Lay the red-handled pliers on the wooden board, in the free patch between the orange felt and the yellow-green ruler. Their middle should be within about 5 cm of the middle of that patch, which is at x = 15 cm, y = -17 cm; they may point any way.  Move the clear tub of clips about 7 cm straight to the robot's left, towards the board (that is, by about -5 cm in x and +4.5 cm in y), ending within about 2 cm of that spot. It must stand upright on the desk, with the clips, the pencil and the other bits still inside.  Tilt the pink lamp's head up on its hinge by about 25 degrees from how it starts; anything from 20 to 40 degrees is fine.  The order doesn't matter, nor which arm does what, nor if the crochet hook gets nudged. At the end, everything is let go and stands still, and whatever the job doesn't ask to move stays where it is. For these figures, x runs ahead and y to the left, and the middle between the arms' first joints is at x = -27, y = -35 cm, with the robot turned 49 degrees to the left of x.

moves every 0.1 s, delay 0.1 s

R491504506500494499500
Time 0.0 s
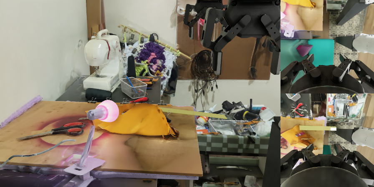C517 R551527471500600499600499491085e667440460 L542527364501600501600499493085e659441356

R482509511500487499500
R474517519499478496494
R468526526498472493494
R464532530498467489490
R462536532498465488500
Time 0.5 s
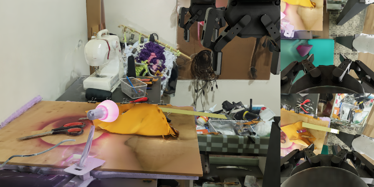C517 R545530477502600497598498518079e658437462 L542527364501600501600499493085e659441356

R462536531498464486492
R463534531499464486500
R464532530499463486492
R466530530498463486500
R467530531498463486492
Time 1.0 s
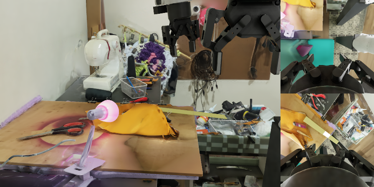C517 R533542488517599498579488561066e632433467 L542527364501600501600499493085e659441356

R467529532498463486500
R467530534498463486492
R466530535498463487500
R465531534498463487492
R464532533498463488500
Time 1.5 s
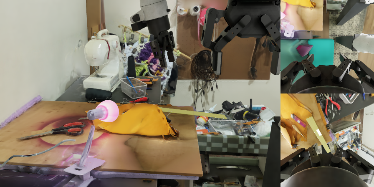C517 R523551497527596503544484588058e610436468 L542527364501600501600499493085e659441356

R463533533499463488492
R462533534499463489495
R461534535498463490492
R460535535498463491500
R460535534498463491492
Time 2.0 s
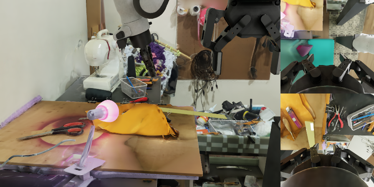C517 R509563509534593516491486599046e589446470 L542527364501600501600499493085e659441356

R460535533498462491495
R461535532498462490491
R461534532498463490495
R462533530498464491492
R463532530497466491500
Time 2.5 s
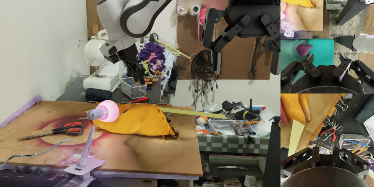C517 R498573519533590527449492586036e577455472 L542527364501600501600499493085e659441356

R475524521498475492500
R485516514499483493500
R492509508500490495500
R495505504500494497500
R497503502500496498500
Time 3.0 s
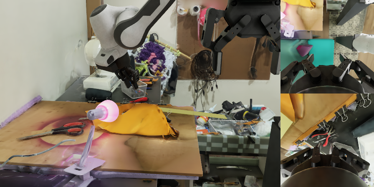C517 R491580525532589533428499570033e570463475 L542527364501600501600499493085e659441356

R498503503501497498500
R499503503
R499503503
R500503502
R500502501
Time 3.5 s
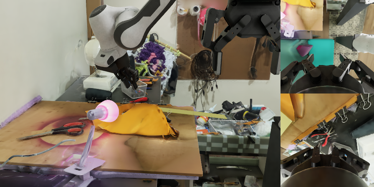C517 R491580526532588535427500568033e570463475 L542527364501600501600499493085e659441356

hold
hold
hold
hold
hold
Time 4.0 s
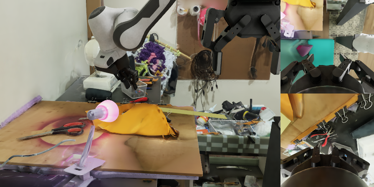C517 R490580526532588535427500568033e569465475 L542527364501600501600499493085e659441356

hold
R502506500502506498500
R503511500503512496500
R505522502505517495500
R505533504506520495500
R505542509504513500500
R506546514502505504500
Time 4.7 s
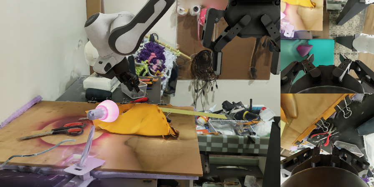C517 R494585527542584535436501577033e566469476 L542527364501600501600499493085e659441356

R506536512500502505500
R507523509499501505500
R507511504499501504500
R505505501499501503500
R507507501499501503500
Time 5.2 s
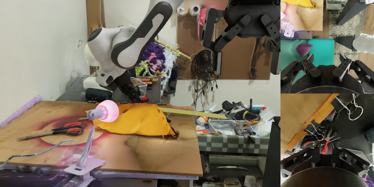C517 R495596531542584534437500578033e563475478 L542527364501600501600499493085e659441356

R508509502499501503500
R507507502499502502500
R506505502499502500500
R508504501499502500467
R509503500499502500467
R510503500499502500469
R510502498499502500483
R510502498499502500489
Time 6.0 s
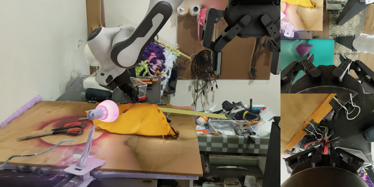C517 R494595531542584534437499578011e563475478 L542527364501600501600499493085e659441356

R510502497499502500489
R510502498499502500489
R510502498
R510502497
R510502498
R513494497
R516486497498501499490
R516471498
R512458499
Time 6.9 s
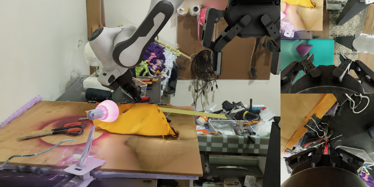C517 R498595531543584533438501579011e564472478 L542527364501600501600499493085e659441356

R509443494
R508435490
R510444466500507501490
R512457445500516502490
R514473424500523502490
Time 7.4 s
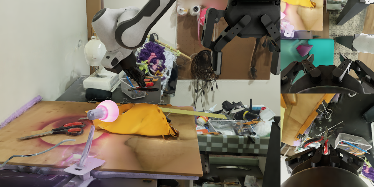C517 R503576527546584530444501583011e571462476 L542527364501600501600499493085e659441356

R515485412500526502490
R523492412500527501490
R530495415500527501490
R540498424500527503490
R547499431500527504490
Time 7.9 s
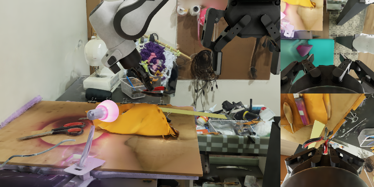C517 R512574495553583514474500597011e577455470 L542527364501600501600499493085e659441356

R551498440500526505490
R551498446499524505490
R542505458499520505490
R531513467499516504490
R515524480499510504490
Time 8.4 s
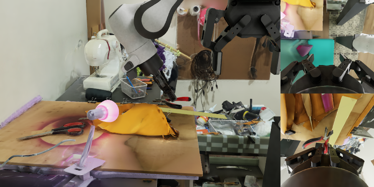C517 R530577477555584500501499600011e586447467 L542527364501600501600499493085e659441356

R503532488499505503490
R494530493499503503490
R489526494499502503490
R487521494499502503490
R487516494499503503490
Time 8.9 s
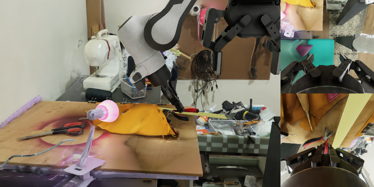C517 R534586476554584499503499600011e585448467 L542527364501600501600499493085e659441356

R489511494499503502490
R490507494499503502490
R489505494499503502490
R488503495499503502490
R488503495499503502490
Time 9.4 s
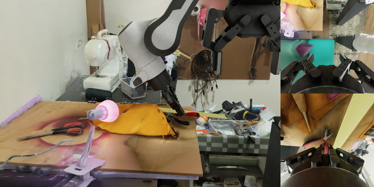C517 R534588476555584499503499600011e583449467 L542527364501600501600499493085e659441356

R488503495499503502490
R488503495499503502490
R488503496
R490502497
R494502499
R497501499
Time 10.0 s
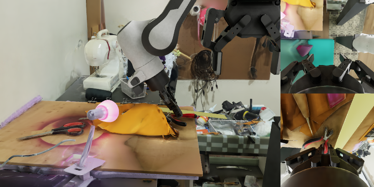C517 R532589475553585496506500600011e582450467 L542527364501600501600499493085e659441356

hold
hold
hold
R501499502
R501499502
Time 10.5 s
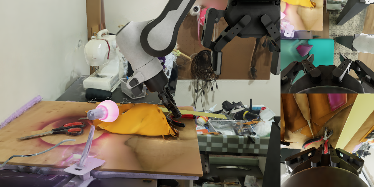C517 R531589474553584497506500600011e582450467 L542527364501600501600499493085e659441356

R501499501
hold
hold
hold
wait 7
R502497500500499500519
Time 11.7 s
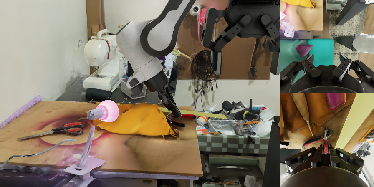C517 R531589474553584497506500600011e582450467 L542527364501600501600499493085e659441356

R503495500500499500519
R503495500500499500519
R503495500500499500510
R505486500
R508478500500499498500
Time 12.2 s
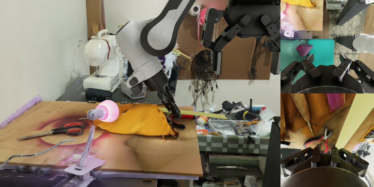C517 R531588474553585497506500600030e583449466 L542527364501600501600499493085e659441356

R509464501501497500500
R509454503502494502500
R498453519504488511500
R489455535506482519500
R480471558508479522500
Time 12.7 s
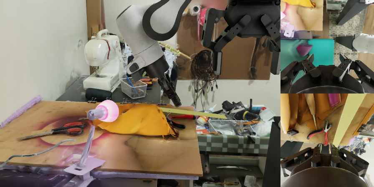C517 R529574477547588502498499600030e591444466 L542527364501600501600499493085e659441356

R475486574508478522500
R472501584508478520500
R468511588508479519500
R464512588509479518500
R461510587510479518500
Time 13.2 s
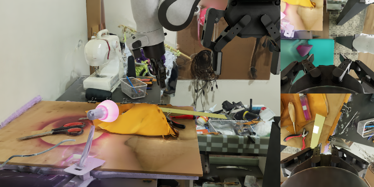C517 R516570506516597519476485596030e599440470 L542527364501600501600499493085e659441356

R461509580509479517500
R462508575509480515500
R467508563508483512496
R470508553507486510500
R478506535505490507495
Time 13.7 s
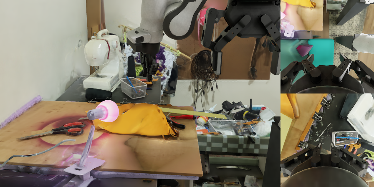C517 R505571533490595528461470587026e596442476 L542527364501600501600499493085e659441356

R486505521503494504500
R491504510502496501500
R493504505502497500500
R493504503502497500500
R493504503502497500500
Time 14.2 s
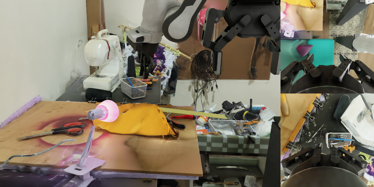C517 R503571538486595529460467586025e594444479 L542527364501600501600499493085e659441356

R493504503502497500500
R494505503502497500500
R494505503
R495505503
R497504502
R498502502
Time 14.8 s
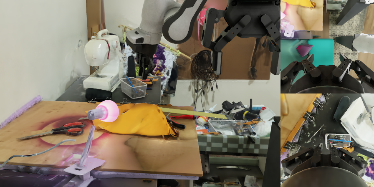C517 R502572538485594530457466584025e593445479 L542527364501600501600499493085e659441356

hold
hold
R501498499
R501498498
R501499498
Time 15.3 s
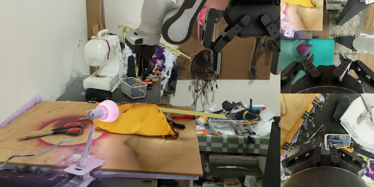C517 R501572539485594531458466584025e592445480 L542527364501600501600499493085e659441356

R502499499
R502499499
R502499499
R502499499
R502499499
R502499499
R502499499
R502499499
R502499499
R502499499
R497506502500501501500
R493514505501502502500
R492526509501502502500
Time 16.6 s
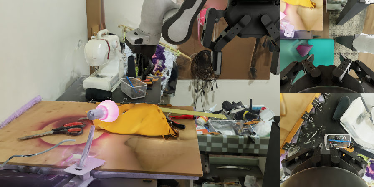C517 R501572538484594531459465584025e591446480 L542527364501600501600499493085e659441356

R492537512
R492541514
R491540516500500500500
R489532516
R488525515
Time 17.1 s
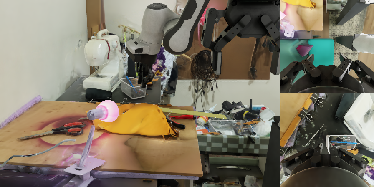C517 R501582540484594530460466585025e587449482 L542527364501600501600499493085e659441356

R492515510500500499500
R496507505500500498500
R496503504500500498475
R496502503500500498475
R496502503500500498477
